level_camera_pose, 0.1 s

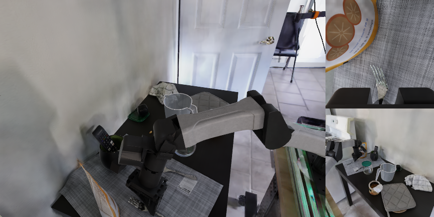R -43 534 265, -32 93 -19, 38 31 87, 7. Camera 558, -2 57 82, 100 3 0
R489634316468593481538531587007

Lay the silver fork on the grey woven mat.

R490634317469593481538530587001
